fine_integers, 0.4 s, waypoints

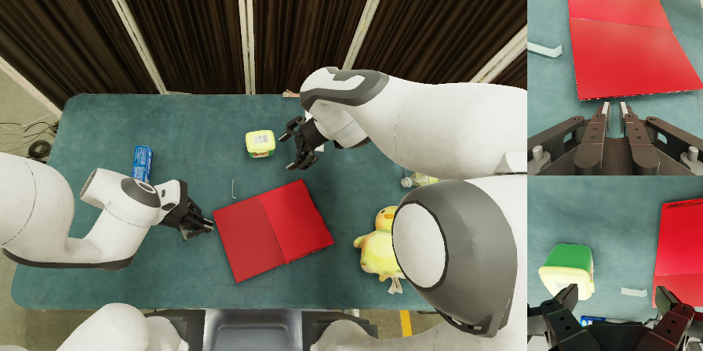R 514 -91 101, -13 59 -80, -97 -22 -1, 85. L 311 135 34, -10 -63 -77, -94 -20 28, 12. Camera 139 -31 851, 38 0 -93, 2 -100 0
51424,-9139,10120,-20730,16463,6862,8456,31090,13452,3393,20117,-14815,4149,1213

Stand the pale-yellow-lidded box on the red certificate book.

59414,-10112,8966,-19055,16157,8026,8480,31383,15615,8133,20069,-14848,4071,1218
